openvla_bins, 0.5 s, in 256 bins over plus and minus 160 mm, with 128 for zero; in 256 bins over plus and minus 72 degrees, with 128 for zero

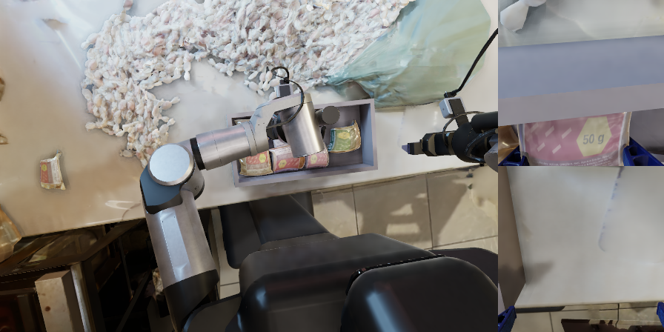R 466 -58 807, -9 -12 99, 99 -12 8, 102. L 103 -105 878, 0 -12 99, 99 -10 -1, 63. Camera 914, 9 12 -99

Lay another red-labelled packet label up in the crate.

128 128 128 128 128 128 254 127 127 129 128 128 128 67
